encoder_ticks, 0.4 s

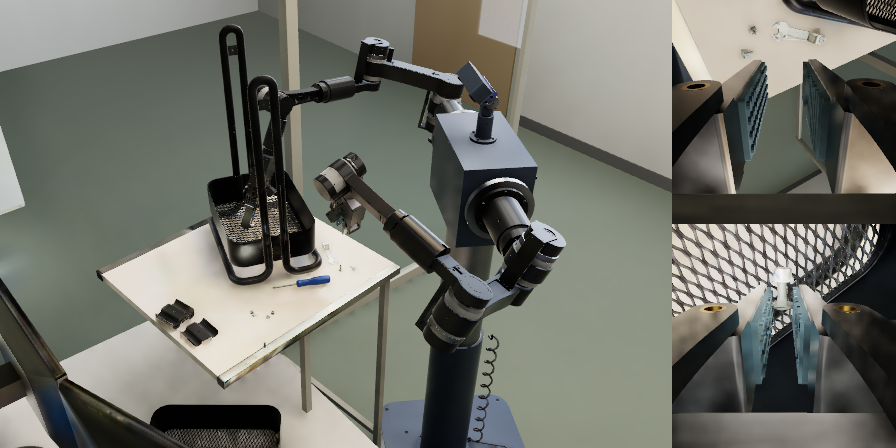R joints 11 69 -58 98 71 -123, 616 -121 119, 35 30 -89, 26 88 40, 11. L joints -24 49 -92 51 -77 99, 361 51 209, 0 -56 -83, 46 -74 50, 20. Camera 539 1559 1251, -9 -82 -56, -99 10 0
2168,2837,1390,3161,2856,646,11,1773,2610,1005,2630,1168,3172,20

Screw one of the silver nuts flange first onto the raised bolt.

2141,2894,1449,3134,2850,615,0,1773,2610,1005,2630,1168,3172,21
